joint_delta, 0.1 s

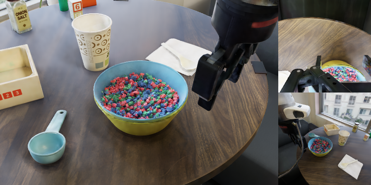R joints 0 -29 -1 -143 -3 121 -9, 423 -11 140, 12 -3 -99, -15 99 -5, 74. Camera 231 315 442, 57 -50 -65, -66 -75 0

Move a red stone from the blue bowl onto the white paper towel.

R507626505619515484510501
